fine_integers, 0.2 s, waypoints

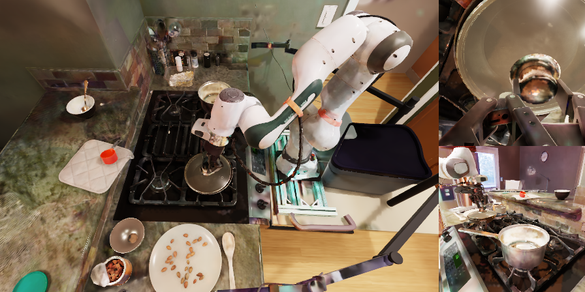R 408 174 148, 24 14 -96, -52 86 0, 43. Camera 335 584 878, 3 -57 -82, -100 -6 0
40804,17362,14799,-7695,27665,1023,4336

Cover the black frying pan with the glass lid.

40467,17140,14335,-7700,27608,1116,971
